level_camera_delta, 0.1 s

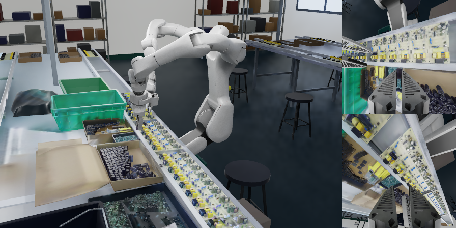R -153 664 1853, -12 85 -51, 96 -2 -27, 52. L -166 696 1716, -6 91 41, 29 41 -87, 16. Camera 826, 0 34 94, 100 0 0

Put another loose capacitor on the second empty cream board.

R507496467488478516501 L513497525513520516496
